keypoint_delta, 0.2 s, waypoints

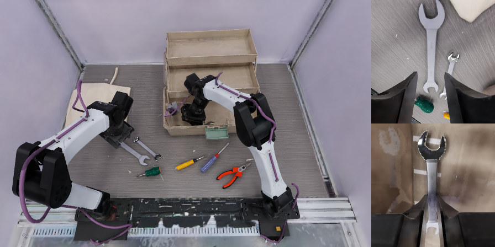R 29 841 470, -37 91 -18, -13 14 98, 15. L -265 778 367, -30 93 21, 57 0 82, 47. Camera 864, -1 87 49, 100 1 0

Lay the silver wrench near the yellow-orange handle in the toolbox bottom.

R498493501492500516496495486 L500500500498500496503500504
